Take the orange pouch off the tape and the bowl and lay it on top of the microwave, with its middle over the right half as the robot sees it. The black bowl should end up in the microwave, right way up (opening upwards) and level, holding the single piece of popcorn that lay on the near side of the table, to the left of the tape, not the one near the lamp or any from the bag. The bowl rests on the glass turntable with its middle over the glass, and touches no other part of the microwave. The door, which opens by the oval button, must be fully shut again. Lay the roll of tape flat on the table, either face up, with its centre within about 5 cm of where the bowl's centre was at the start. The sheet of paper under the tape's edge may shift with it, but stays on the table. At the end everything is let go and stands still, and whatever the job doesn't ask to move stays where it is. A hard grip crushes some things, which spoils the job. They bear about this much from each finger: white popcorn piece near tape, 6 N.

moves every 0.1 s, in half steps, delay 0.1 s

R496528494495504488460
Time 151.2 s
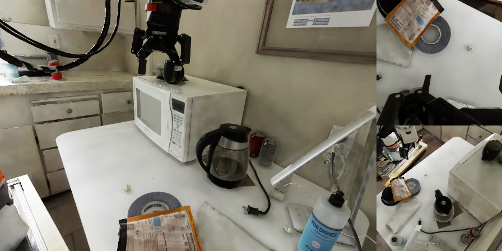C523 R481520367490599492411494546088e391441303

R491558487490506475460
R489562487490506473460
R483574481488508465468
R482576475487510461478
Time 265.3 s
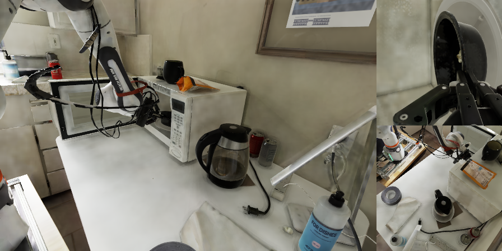C523 R471589491568541561468591474008e415471381

R528500554496492500493
R517500541496494500493
R506508534496494500493
R500514526496494500493
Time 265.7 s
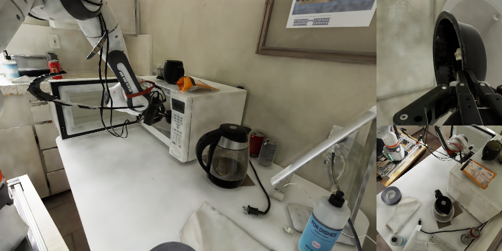C523 R478589497567541562469591473008e419476384

R496518522494494500493
R493514518494494500493
R491516515494496500493
R489518513496496500492
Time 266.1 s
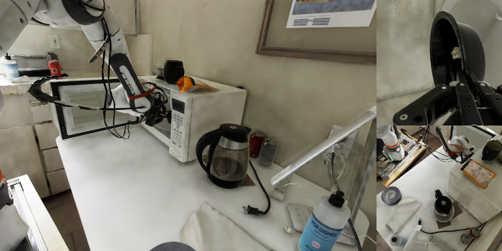C523 R479591499567541562469591473008e420478385

R489522511496496500492
R489524511496496500492
R489518509
R489512509
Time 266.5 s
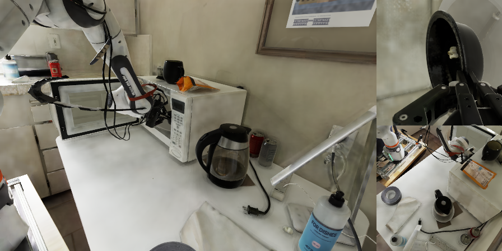C523 R479593499567541562470591472009e420479386

R489508509
R489504509
R489504509
R489504509
R489502509
R489502509
R489502509498498502523
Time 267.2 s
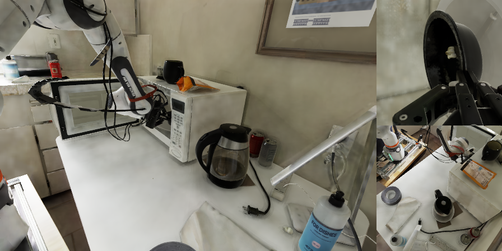C523 R479594499567541562470591472009e420480387

R489502509498498502523
R489502511498498502523
R491492513500498500513
R493486513
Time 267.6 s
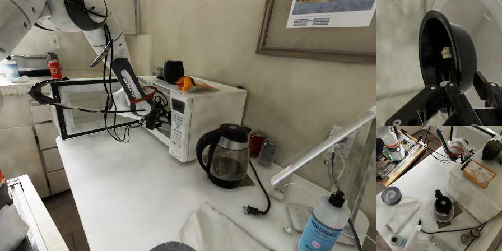C523 R478596498566543562469591471029e420481387

R495484508
R494488504
R496492500
R498494496
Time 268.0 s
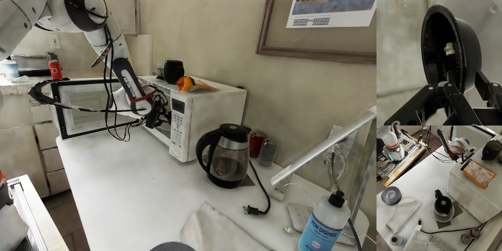C523 R478595501565542563469591471033e420481387

R500496494
R500496494
R500496494
R500496494
R500496494
R500498494
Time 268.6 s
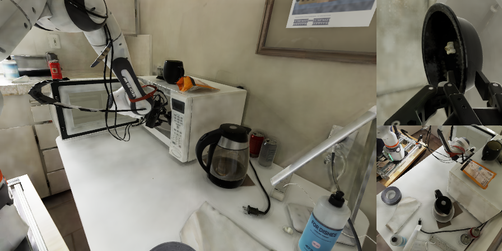C523 R478595501565542563470591471033e420481387

R500498494
R500500494
R500500494
hold
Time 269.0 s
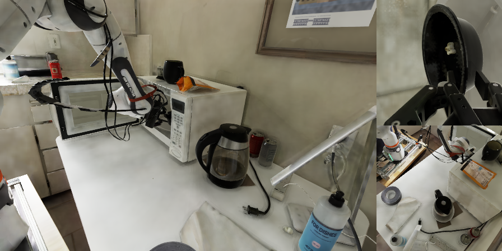C523 R478594500566542563470591471033e420481387

hold
hold
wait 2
R481496481
R459490463
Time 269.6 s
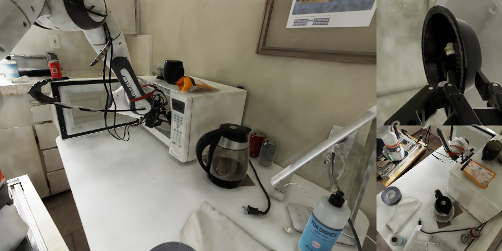C523 R477595500566542562469591471033e420480386

R440482446
R430472437
R442470444
R442464442506502500500
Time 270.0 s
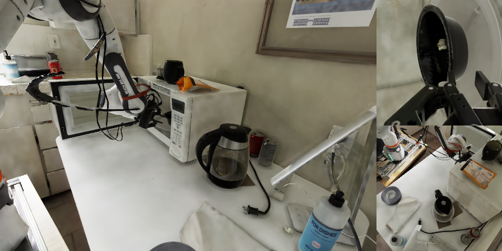C523 R470594494565544562470590468033e417475384

R442458440506504500500
R438454436506504500500
R451460451506504500500
R449458451508502499500
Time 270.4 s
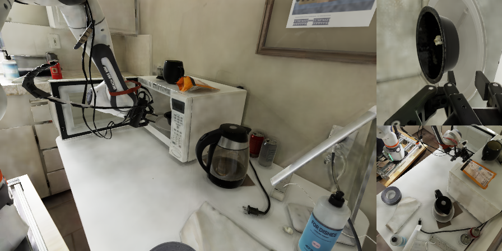C523 R461590486564545562469589468033e413467379

R446456450508504499500
R440452444506504500500
R453460457506504500500
R447446457506506504500
